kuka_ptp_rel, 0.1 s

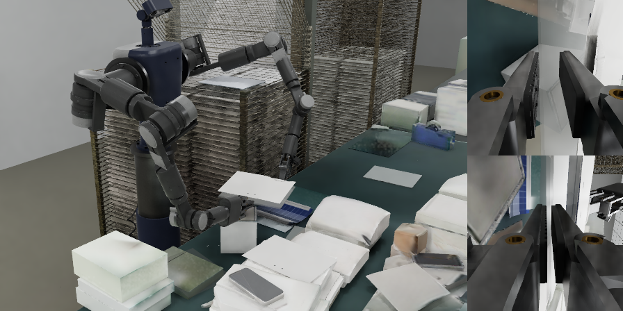R joints -11 66 -62 -83 -112 53 95, 447 -145 184, 14 96 -25, 4 24 97, 4. L joints -20 81 64 -80 144 38 29, 511 39 192, -1 -75 -66, -1 -66 75, 15. Camera 943 -1677 951, -32 88 -34, 94 34 0

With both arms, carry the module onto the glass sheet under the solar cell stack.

R: PTP_REL {A1 -0.46, A2 0.48, A3 0.48, A4 0.58, A5 0.11, A6 0.39, A7 0.27}
R: GRIP(0.0)
L: PTP_REL {A1 -0.06, A2 -0.40, A3 0.35, A4 0.41, A5 0.33, A6 0.80, A7 -0.07}
L: GRIP(0.0)
